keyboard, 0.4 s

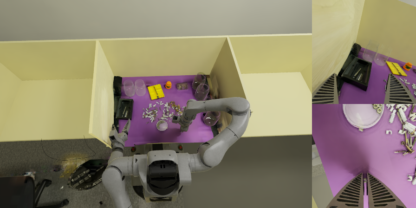R 212 1334 450, 0 100 0, 29 1 96, 7. L -250 1195 459, -5 39 92, 94 -30 18, 119. Camera 1352, 0 89 46, 100 0 0

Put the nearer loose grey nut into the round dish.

R> a34 r29 w11 q11 x5 L> x1
